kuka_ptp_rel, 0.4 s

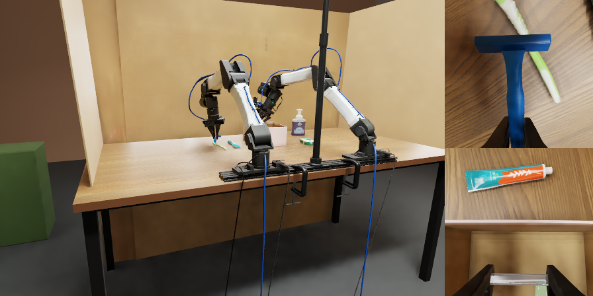R joints 23 137 127 -62 -26 -57, 475 19 118, 10 52 -85, 99 -13 4, 42. L joints 5 131 112 -74 5 33, 432 268 63, -5 -10 -99, -47 -88 11, 11. Camera -877 726 337, 91 -34 -23, -35 -94 0

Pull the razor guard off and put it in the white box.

R: PTP_REL {A1 0.14, A2 3.22, A3 -4.39, A4 5.34, A5 0.30, A6 0.23}
R: GRIP(38.9)
L: PTP_REL {A1 0.73, A2 6.93, A3 9.49, A4 -1.48, A5 -2.66, A6 -13.69}
L: GRIP(0.0)
